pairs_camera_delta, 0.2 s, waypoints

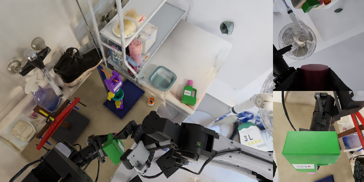R -41 188 588, -80 35 49, -50 -83 -22, 93. L -92 195 729, 79 -39 48, -35 -92 -18, 32. Camera 987, 0 -39 -92

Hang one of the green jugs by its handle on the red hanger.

R: position x=-14 y=+5 z=+12 rotation rx=+0.4 ry=+0.5 rz=+0.1 grip=+1 | L: position x=+0 y=+0 z=+0 rotation rx=+0.1 ry=+0.0 rz=+0.0 grip=-32
